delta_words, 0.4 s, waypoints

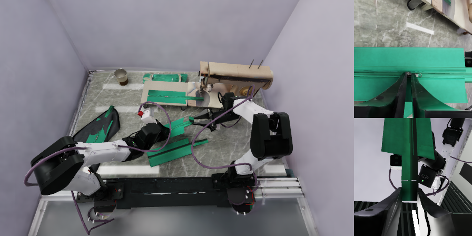R 96 679 386, -92 37 -10, 17 18 -97, 25. L -32 755 382, 38 45 81, 77 -64 -1, 10. Camera 861, 2 86 51, 100 -2 0

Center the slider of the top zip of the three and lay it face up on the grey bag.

R tipaway 0 close 25 L left 22 down 13 near 4 tipnear 1 ccw 1 tipleft 4 close 10
